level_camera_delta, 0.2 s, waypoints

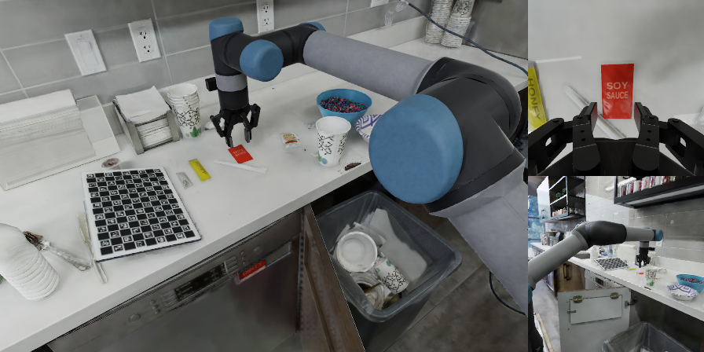R -92 465 720, 0 100 -1, 89 0 46, 43. Camera 524, -3 64 77, 100 5 0

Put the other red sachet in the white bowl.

R500501500500500500501
